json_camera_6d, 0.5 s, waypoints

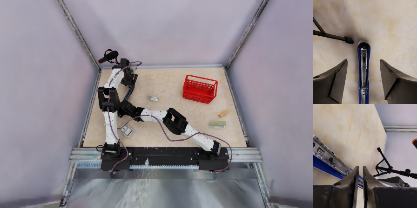R -274 2 1044, -78 -19 60, -24 -79 -56, 8. L -208 -148 1123, 16 15 98, 94 29 -20, 59. Camera 973, -3 -49 -87
{"right": {"position": [-0.274, 0.002, 1.044], "rotation": [-0.579, 0.582, -0.571, -0.238, -0.791, -0.564], "gripper": 0.008}, "left": {"position": [-0.208, -0.148, 1.123], "rotation": [0.317, -0.943, 0.096, 0.935, 0.295, -0.195], "gripper": 0.059}}

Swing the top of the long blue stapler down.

{"right": {"position": [-0.277, 0.002, 1.040], "rotation": [-0.574, 0.585, -0.572, -0.229, -0.786, -0.574], "gripper": 0.008}, "left": {"position": [-0.208, -0.148, 1.123], "rotation": [0.313, -0.945, 0.097, 0.937, 0.290, -0.197], "gripper": 0.058}}
